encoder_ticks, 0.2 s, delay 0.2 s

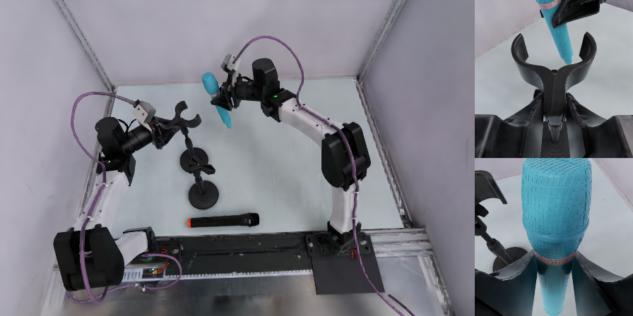R joints 31 113 94 5 -40 -7, 437 72 258, 32 93 -19, 94 -33 -3, 34. L joints 5 64 39 16 54 6, 328 197 259, 64 -77 -6, -77 -64 1, 19. Camera -181 15 937, 49 -1 -87, -4 -100 -1
2396,3333,3112,2109,1594,1970,34,2105,2772,2495,2232,2668,2118,19

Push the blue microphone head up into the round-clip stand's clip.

2457,3316,3093,2299,1535,2016,0,2105,2776,2490,2232,2668,2119,0
